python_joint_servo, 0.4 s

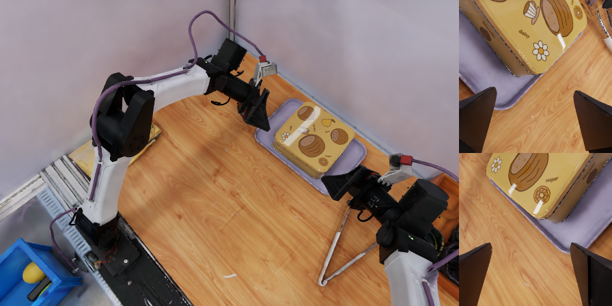R joints 15 130 100 -6 -42 12, 518 -38 111, 40 81 -44, 58 -59 -56, 86. L joints 6 130 102 -24 57 7, 527 224 107, 43 -79 -43, -53 -61 58, 86. Camera 156 2 764, 31 30 -90, 71 -71 0
right.servo_j([0.266, 2.271, 1.745, -0.103, -0.731, 0.211])
right.gripper.move(0.086)
left.servo_j([0.105, 2.276, 1.788, -0.419, 0.987, 0.119])
left.gripper.move(0.086)

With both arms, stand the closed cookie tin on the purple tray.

right.servo_j([0.248, 2.248, 1.724, -0.065, -0.716, 0.190])
left.servo_j([0.123, 2.233, 1.770, -0.450, 1.014, 0.151])
